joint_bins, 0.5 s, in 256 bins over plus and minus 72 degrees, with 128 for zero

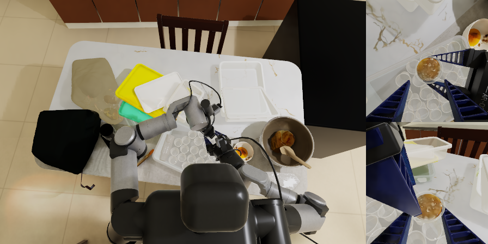R joints -8 -55 49 -130 33 34 -20, 376 -93 113, 83 47 -31, 50 -87 0, 50. L joints -81 26 -56 -85 76 85 64, 376 -74 148, 4 -29 -95, -73 -66 17, 64. Camera 65 44 1204, 32 -1 -95, -2 -100 0

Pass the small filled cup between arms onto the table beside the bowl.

173 119 105 119 164 108 150 118 140 147 130 92 118 141 49 159
